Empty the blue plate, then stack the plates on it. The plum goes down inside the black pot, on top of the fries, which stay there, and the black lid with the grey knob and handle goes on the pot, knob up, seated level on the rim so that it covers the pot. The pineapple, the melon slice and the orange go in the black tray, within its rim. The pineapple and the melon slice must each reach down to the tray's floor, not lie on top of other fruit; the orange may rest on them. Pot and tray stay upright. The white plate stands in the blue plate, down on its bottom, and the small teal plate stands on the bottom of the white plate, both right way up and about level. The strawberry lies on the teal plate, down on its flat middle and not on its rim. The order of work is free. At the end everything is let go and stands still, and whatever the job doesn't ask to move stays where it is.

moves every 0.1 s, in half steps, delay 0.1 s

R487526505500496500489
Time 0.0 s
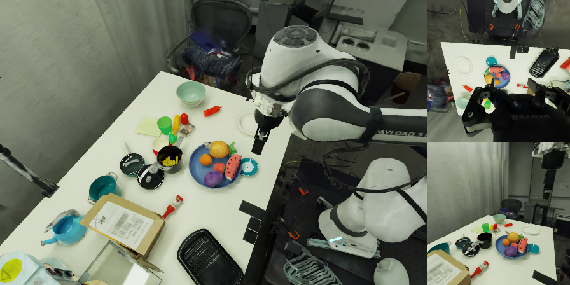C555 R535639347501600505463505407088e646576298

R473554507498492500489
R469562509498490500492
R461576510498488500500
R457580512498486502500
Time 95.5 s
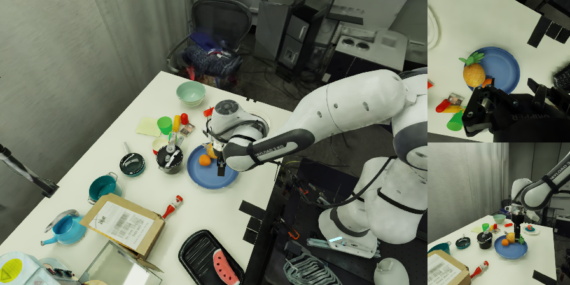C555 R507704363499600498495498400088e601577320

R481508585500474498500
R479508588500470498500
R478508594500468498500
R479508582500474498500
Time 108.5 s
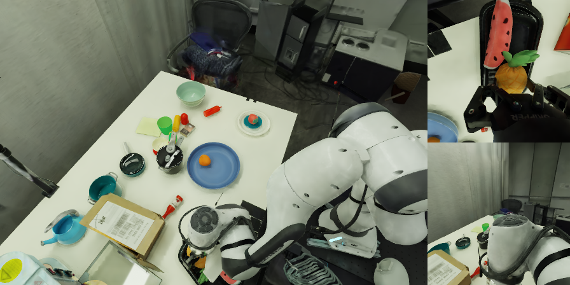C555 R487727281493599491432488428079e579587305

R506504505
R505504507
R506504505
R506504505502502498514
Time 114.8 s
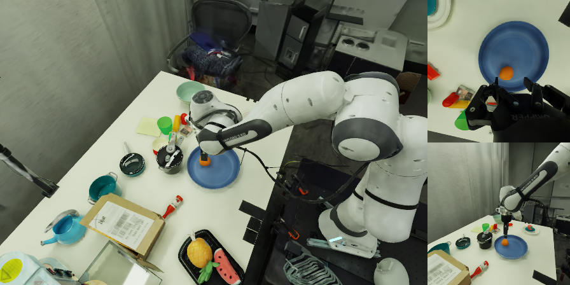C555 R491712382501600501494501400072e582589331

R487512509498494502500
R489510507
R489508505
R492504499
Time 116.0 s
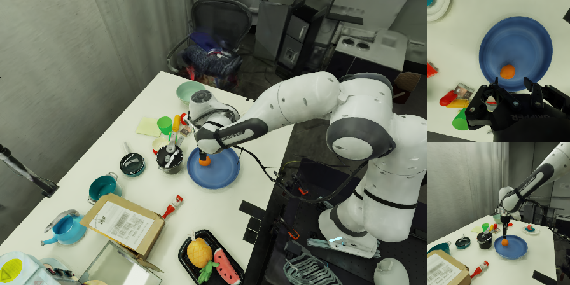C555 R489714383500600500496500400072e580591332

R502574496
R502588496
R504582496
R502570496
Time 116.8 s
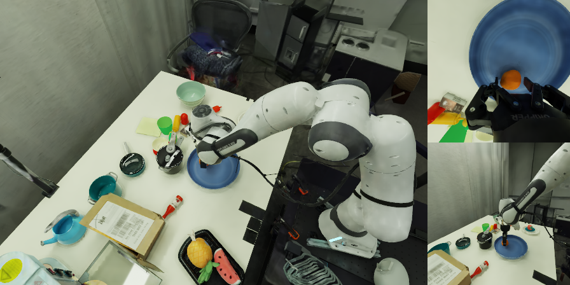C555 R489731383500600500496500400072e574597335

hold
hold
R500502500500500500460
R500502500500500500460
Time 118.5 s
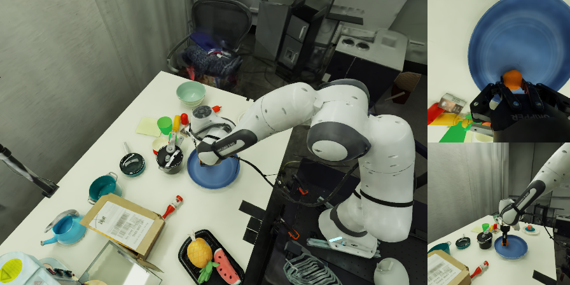C555 R489731383500600500496500400046e574597335

R505368486500492502490
R513358449500484502490
R523364416500480504490
R535406393500480502490
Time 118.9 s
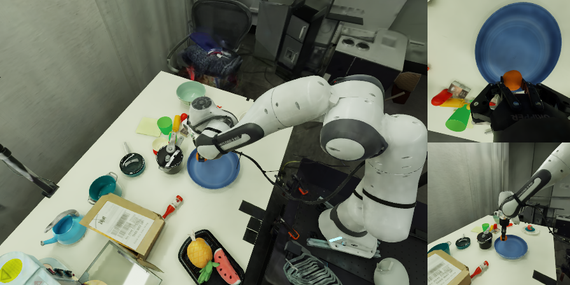C555 R486717381496600500501500400046e579592332

R542444384500482500490
R546470386500482500490
R538484421500488498490
R531488429502488502490
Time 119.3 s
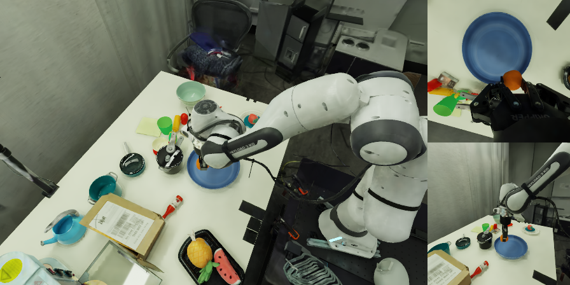C555 R488709364494600498510499401046e587584326

R527488428502488504490
R525486416502486504490
R521484432502490504490
R522482426502490504490
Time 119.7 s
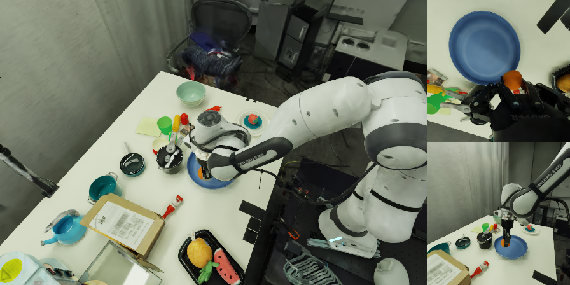C555 R490710354493600498517499401046e590582323

R522482422501490506490
R523484410499488506490
R521484430500492504490
R521484428500490504490
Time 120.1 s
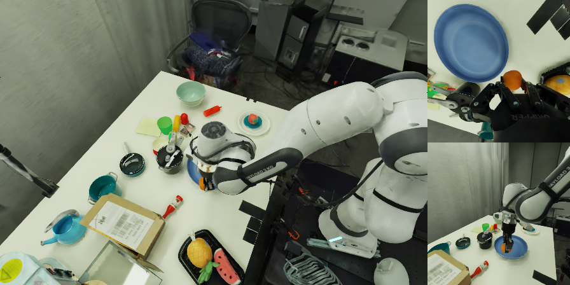C555 R492709342491600497523499403046e593580319

R520484426501490506490
R521484414499488506490
R519486430500490504490
R519484428500490504490
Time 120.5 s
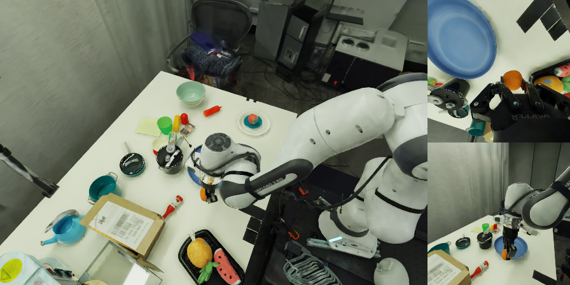C555 R493709330489599496529499404046e596579316

R520484426499490506490
R519484413499488506490
R519486432499490506490
R519486430501490506490
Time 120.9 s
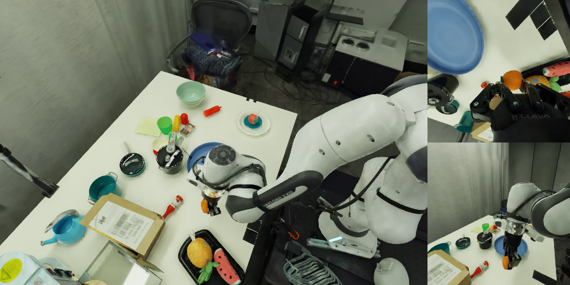C555 R494709319487599494534499406046e598578313

R518486425499490506490
R519486413499488506490
R517486433500492504490
R517484429500490504490
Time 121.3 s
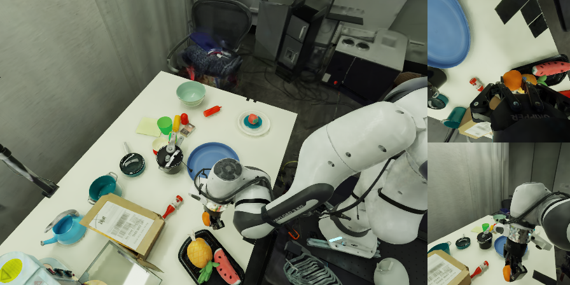C555 R495709307485599492541499409046e600577311

R518484427499490506490
R517486413499490506490
R515486433500492504490
R517486429500492504490
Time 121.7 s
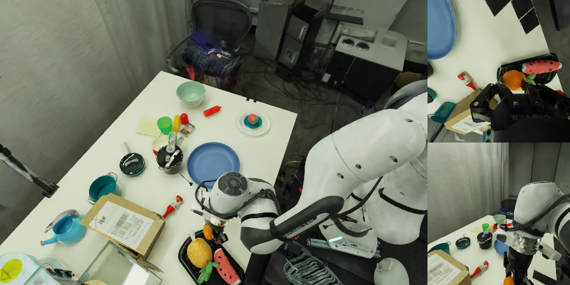C555 R497709296484598491547499412046e601576309

R516486427497492506490
R517486413497492506490
R515488431500494504490
R515488429500494504490
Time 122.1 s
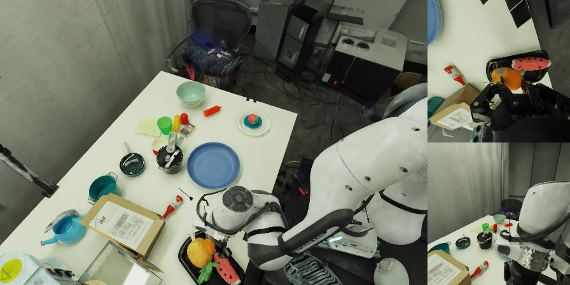C555 R498709284482598488552499415046e602576307

R514488425498494504490
R515488413497492506490
R513488431498494504490
R513500429498494504490
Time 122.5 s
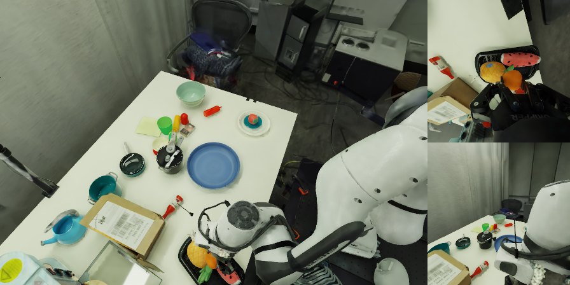C555 R499708273481597486558500418046e602576305

R512508427498494504490
R511518415498492504490
R510544423496490504490
R507564430496490504490
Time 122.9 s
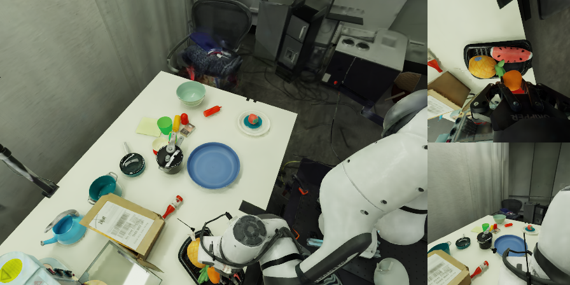C555 R501709265480597484562500421046e601577303

R500500500500500500490
R500500500
R498488496
R501488492
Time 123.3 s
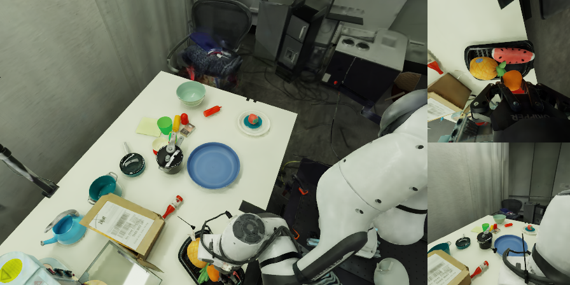C555 R500710266479597484561500421046e600577304

R498488496
R498488498
R498488500
R499492494498498504490
R501496490493498507490
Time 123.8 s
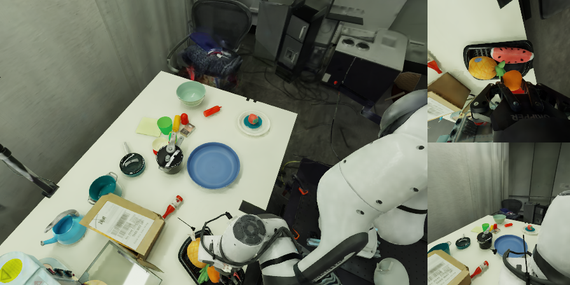C555 R501710265479596484561500421046e600577303

R503500486489496509490
R507506487489496511490
R506508481491496509490
R500500500500500500490
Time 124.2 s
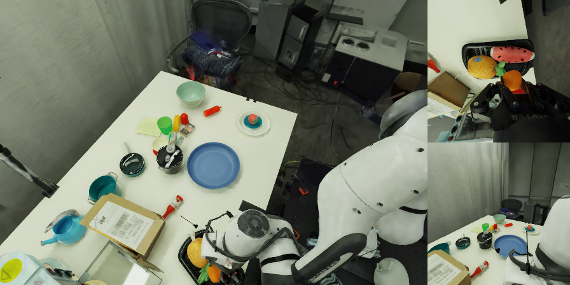C555 R501711265476595479562499422046e600577303

R500500500
hold
hold
hold
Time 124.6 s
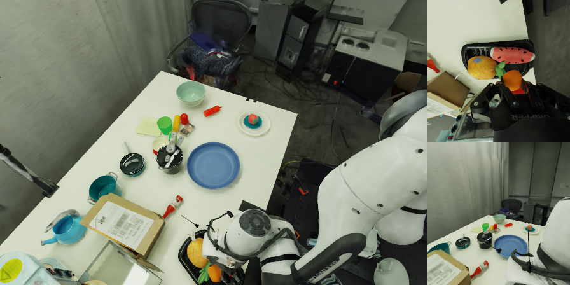C555 R501711266475595479562499422046e600577303

R502500504502502500490
R503504508504502502490
R505506515506502505490
R508508517508502505490
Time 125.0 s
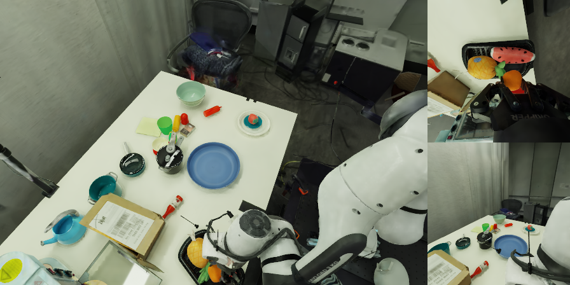C555 R501711266475595480563500422046e600577303

R509512513507502507490
R510516505507502507490
R510518497507500507490
R511518493505500507490
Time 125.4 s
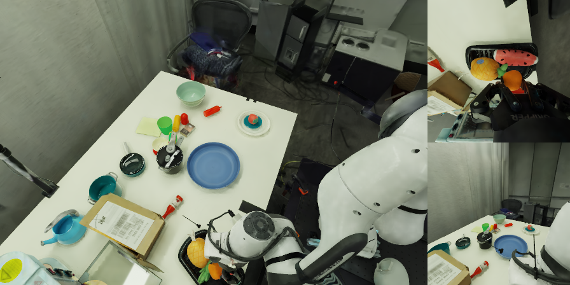C555 R501713268473595483563505423046e600577303

R507518491503502506490
R505518488
R503518486502502504490
R502518484
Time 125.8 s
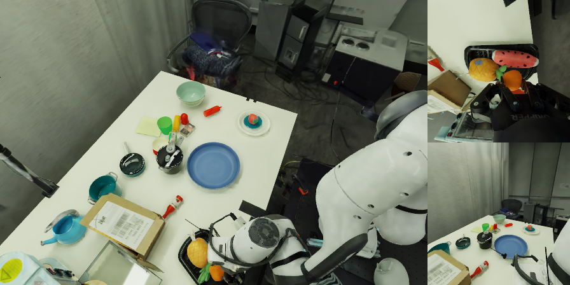C555 R502715266470594486564508423046e598578303

R502518484502500504490
R501514486
R499514486
R500514484502502502490
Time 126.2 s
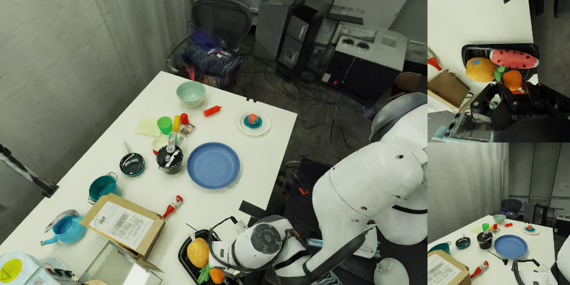C555 R502717265469594487564510424046e596578303

R498514482
R496516479502500504490
R492516479
R490516479
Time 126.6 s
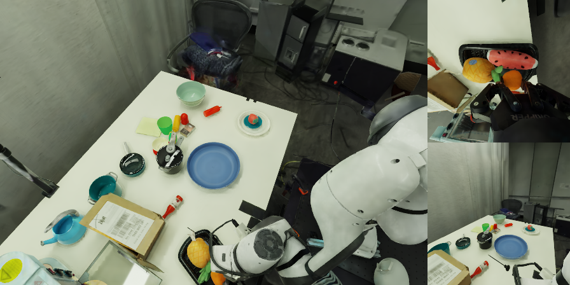C555 R503719263469594488564512424046e595579301

R492512483
R490512483
R490514483
R490514481
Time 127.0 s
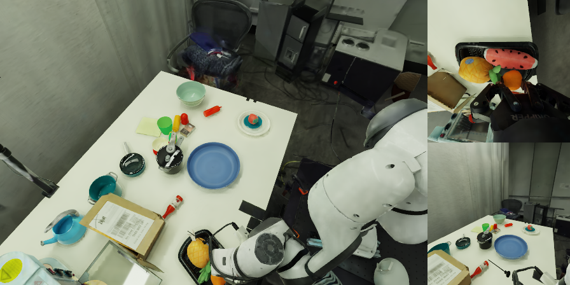C555 R503720261468594488565512425046e593580300

R490516479
R490518479
R490514481
R490516483
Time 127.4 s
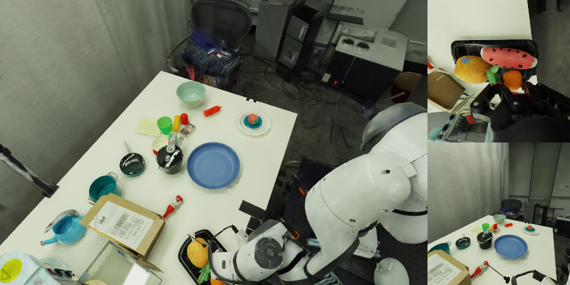C555 R503722259468594488564512425046e592581299

R489518485
R489520485
R489522485
R489518487
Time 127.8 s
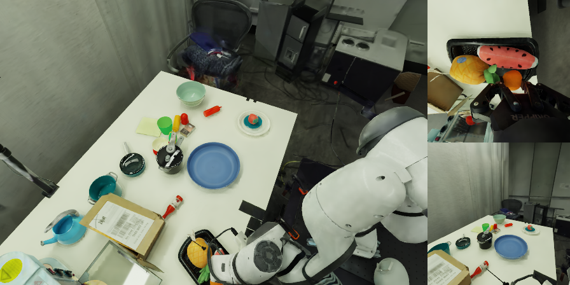C555 R502724258468594488564512425046e590582297

R489518489
R489518491
R491520493
R491520493
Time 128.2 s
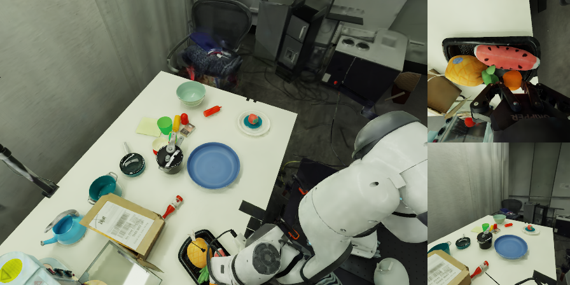C555 R502726257468594488564512425045e588583295

R493516493
R493510493
R493506493
R493502493
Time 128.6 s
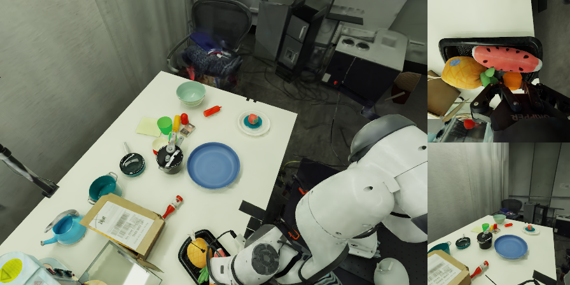C555 R502728257468594488564512425045e586584294

R493502493
R495502493
R496502496
hold
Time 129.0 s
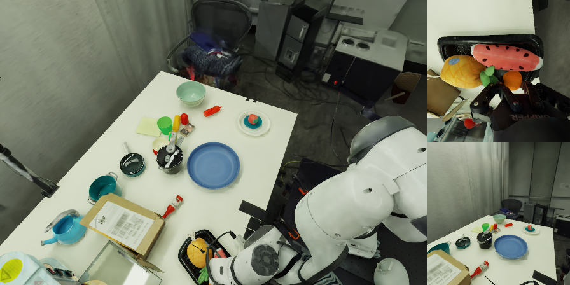C555 R501728257468594488564512424045e586585294

hold
hold
hold
hold
R502500500500498500514
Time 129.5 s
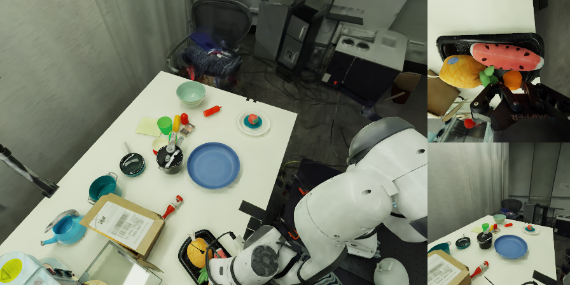C555 R501729256468594488564512424045e585585293

R502500500500498500511
R502500502500498500511
hold
hold
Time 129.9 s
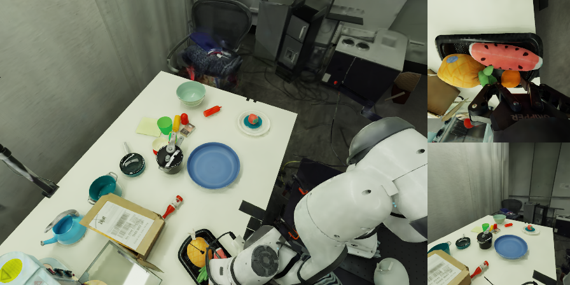C555 R501729256468594488564512424057e585585294

hold
hold
hold
hold
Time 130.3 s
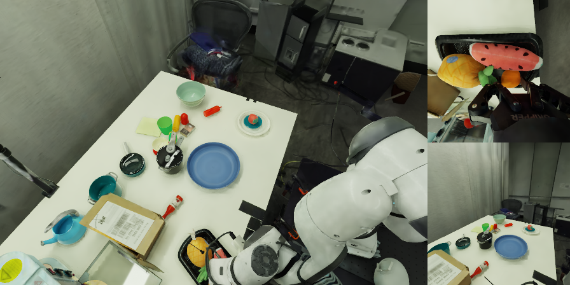C555 R501729256468594488564512424057e585585294

hold
hold
R505482507
R511464511
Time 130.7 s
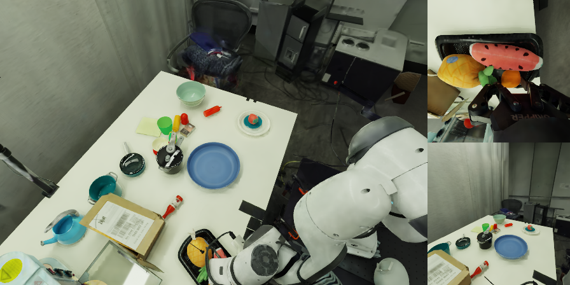C555 R501729256468594488564512424057e586585294

R519436528
R528412545
R530416563
R528428575
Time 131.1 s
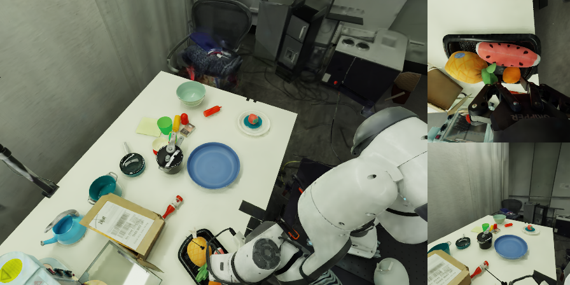C555 R501722258467593486565512425057e589582299

R529442587
R529452593
R528462581
R530468581502500496471
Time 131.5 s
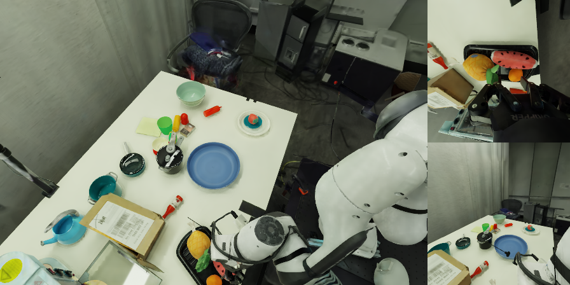C555 R502714271466593487564513424057e599577303

R534472582502502496471
R537474586500502496475
R533478566500500496485
R537480566499506494495
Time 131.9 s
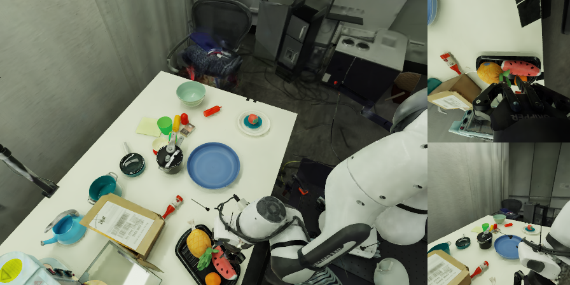C555 R504711283466593488563514424030e606575304

R541482569497512492500
R544484579495518489500
R538486562497514490500
R540486562495516489500
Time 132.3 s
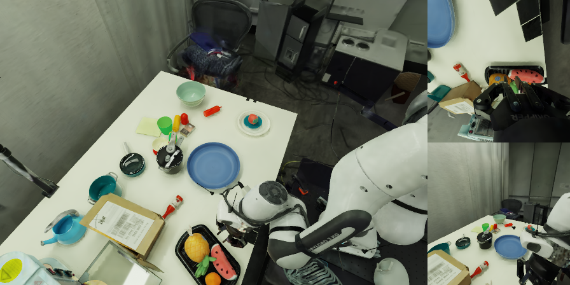C555 R507710295467594491559513420028e611574305

R542488565495516489500
R546488577495518489500
R540490560495514491500
R540488562495514491500
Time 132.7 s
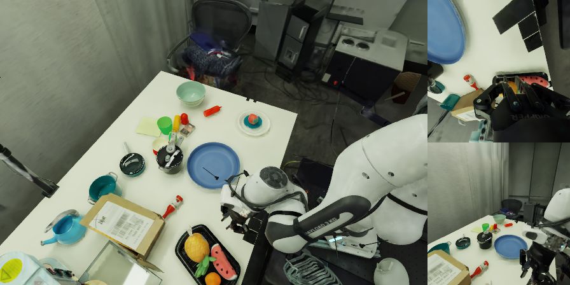C555 R511710306470595493552510415028e615573307

R542488565495516491500
R545490575495518491500
R538490558495514491500
R538490560495514491500
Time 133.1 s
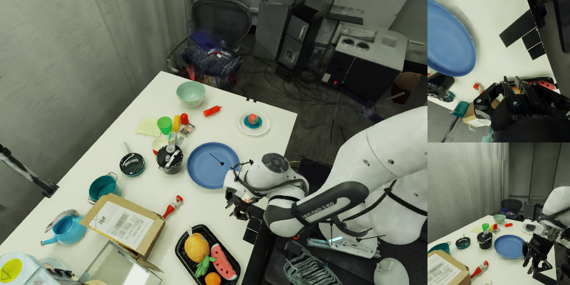C555 R515710318472596494544508411028e618573308

R540490562493514491500
R543490573493518491500
R536490556493514493500
R536490558493514493500
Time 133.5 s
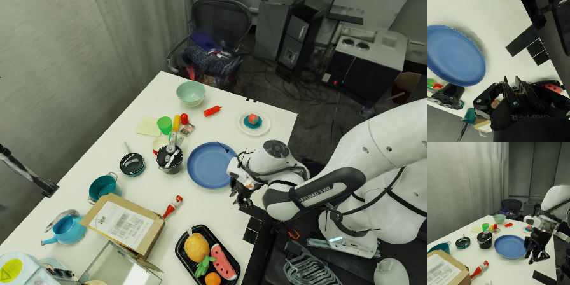C555 R520709329474597495537505407028e620573309

R538490560493514493500
R541490571493516491500
R532490556493512493500
R530488557493514493500
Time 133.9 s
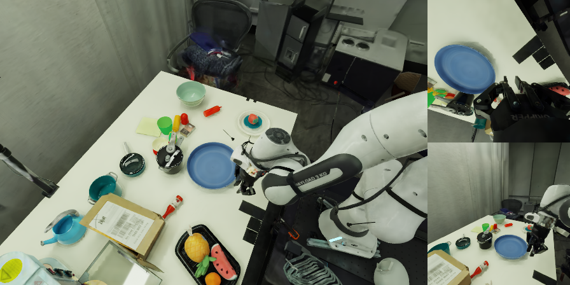C555 R524710340477597496529503404028e621573310

R528488561493514493500
R531486574491518493500
R522486557491514493500
R522488561491514493500
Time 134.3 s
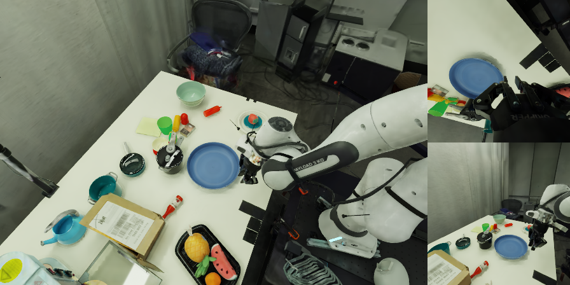C555 R529709351479598497521501402028e622573311

R522490563491514493500
R524492575491516493500
R520496560491514493500
R520498564491514493500
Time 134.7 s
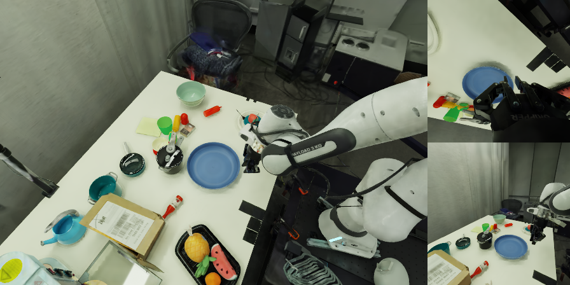C555 R533708362480598496513499401028e622573313

R519498568489514491500
R522498579489516491500
R518498564491514493500
R517500566491514493500
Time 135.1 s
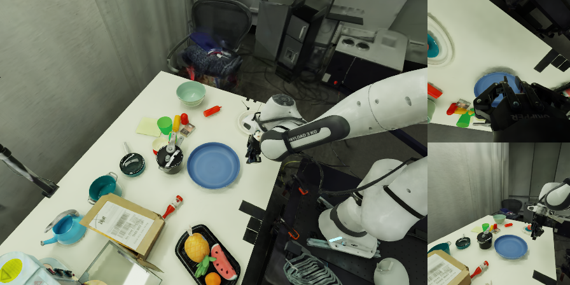C555 R538708373482598496504496400028e620573315

R519500568489514493500
R522498579489516493500
R516498564489512493500
R517498568489512493500
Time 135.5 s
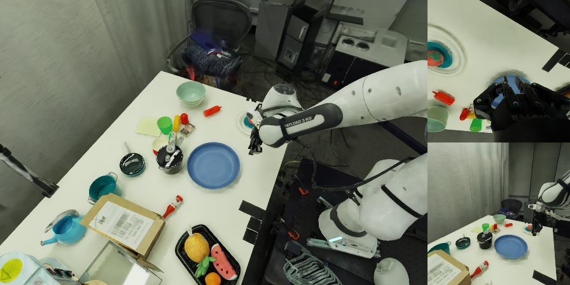C555 R542708384483598495495494400028e618574319

R517500570489514493500
R522498581489516493500
R515500566490512495500
R517500568488514495500
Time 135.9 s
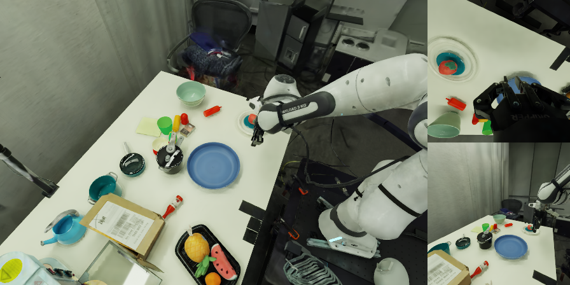C555 R546708395485599493487491401028e615575323

R517500570488514495500
R518498580486518495500
R509496565488514497500
R509498567488514497500
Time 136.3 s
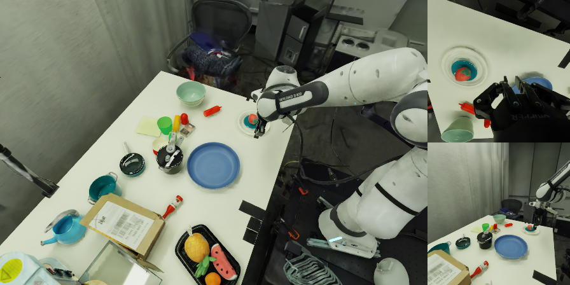C555 R550708406487599492480489403028e611576328

R509498569486516499500
R512498580486518499500
R505498565488516499500
R505498569488516499500
